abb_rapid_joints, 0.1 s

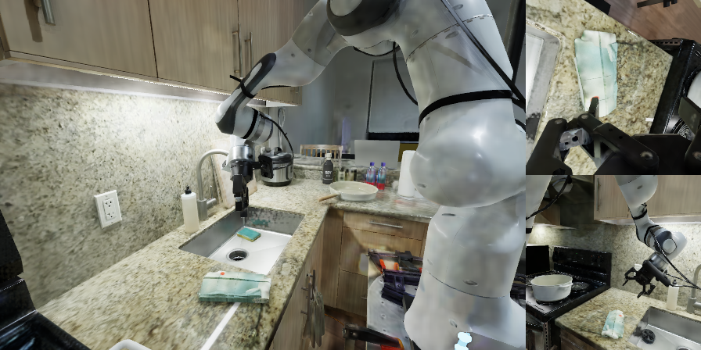R joints -39 23 18 -112 19 106 -52, 488 -96 208, -27 53 -81, -28 76 59, 88. Camera 164 437 488, 41 -88 -24, -91 -42 -2
MoveAbsJ [-39.2,23.1,18.2,-111.5,18.7,105.9,-51.9], vmax, fine, tool0;
g_MoveTo 87.6;

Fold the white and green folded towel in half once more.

MoveAbsJ [-39.1,22.2,18.2,-112.4,18.6,106.4,-51.4], vmax, fine, tool0;
g_MoveTo 87.1;
